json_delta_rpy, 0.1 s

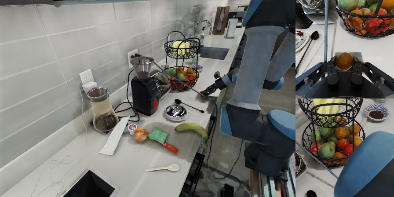R 406 336 36, -13 72 -68, 99 4 -15, 45. Camera -560 225 603, 71 43 -55, 49 -87 -5

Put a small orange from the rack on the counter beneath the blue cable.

{"arm": {"position": {"x": 0.5, "y": 0.4, "z": 0.1}}}
